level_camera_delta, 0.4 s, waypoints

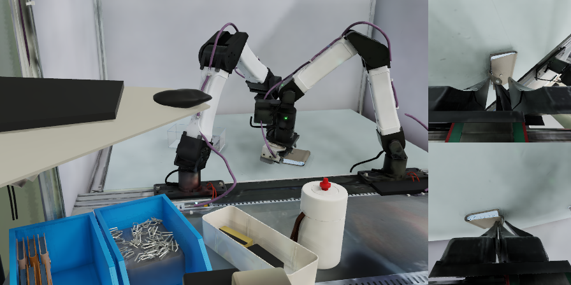R 237 502 1264, 2 95 31, -87 -14 48, 0. L 250 491 1306, 52 85 1, 81 -50 -30, 43. Camera 534, 0 35 94, 100 0 0

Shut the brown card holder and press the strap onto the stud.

R503512496496500498500 L500507500500499501499
